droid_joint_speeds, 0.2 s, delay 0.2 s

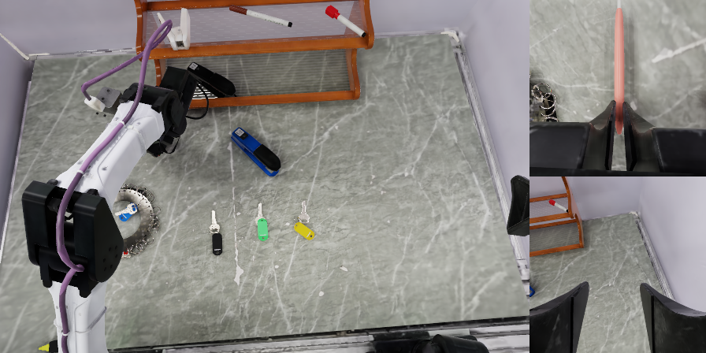R joints -13 38 60 -34 -1 0, 243 -357 350, 96 -19 -22, -20 -98 -2, 62. L joints -17 140 117 -65 -45 -81, 476 250 35, 23 66 -72, 91 -41 -9, 10. Camera 147 -5 748, 31 -1 -95, -7 -100 -1

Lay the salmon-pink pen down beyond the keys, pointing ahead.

[0.00, 0.01, -0.01, 0.00, 0.00, 0.00, 0.30, 0.00, -0.02, 0.06, -0.05, 0.00, -0.01, 1.00]
